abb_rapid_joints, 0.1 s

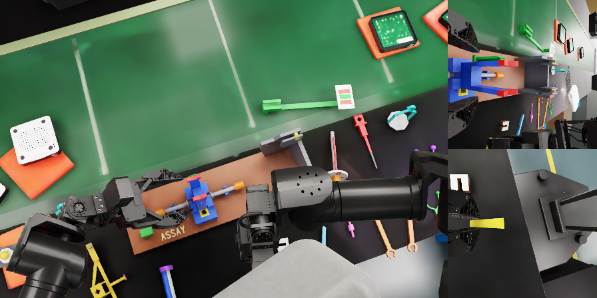R joints -40 -39 79 -114 32 -4 85, 200 -53 43, -27 8 -96, 25 97 0, 11. L joints -16 44 -35 -98 16 10 -59, 376 49 115, -1 -87 -50, -100 0 2, 68. Camera 153 38 1142, 28 -9 -96, -32 -95 0
T_ROB_R: MoveAbsJ [-40.0,-39.0,79.1,-114.0,32.2,-3.9,85.2], vmax, fine, tool0;
T_ROB_R: g_MoveTo 10.9;
T_ROB_L: MoveAbsJ [-15.6,43.6,-35.3,-98.2,16.2,10.3,-58.6], vmax, fine, tool0;
T_ROB_L: g_MoveTo 67.7;

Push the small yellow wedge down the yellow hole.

T_ROB_R: MoveAbsJ [-49.0,-34.9,74.8,-109.3,23.6,-13.6,84.0], vmax, fine, tool0;
T_ROB_R: g_MoveTo 0.0;
T_ROB_L: g_MoveTo 68.2;
